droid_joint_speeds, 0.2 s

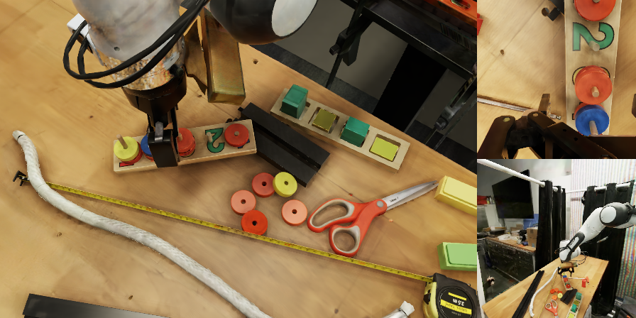R joints -19 44 10 -102 -13 143 36, 632 -101 51, -5 -1 -100, 60 80 -3, 78. Camera 766 185 555, -31 -34 -89, -74 68 0

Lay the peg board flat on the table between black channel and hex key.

[0.00, 0.00, 0.00, -0.02, -0.01, 0.04, -0.01, 0.03]
